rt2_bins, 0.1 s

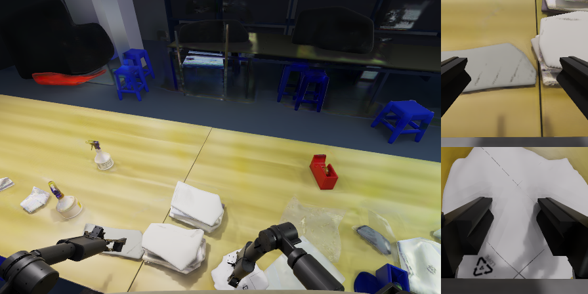R 419 -42 43, 8 25 -96, 95 -33 -1, 43. L 493 406 187, 57 -15 -81, -26 -97 0, 78. Base. Camera 118 1 962, 76 0 -66, -1 -100 -1

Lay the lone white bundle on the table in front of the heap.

0 128 128 126 128 128 128 109 128 128 128 128 128 128 0 128 128 128
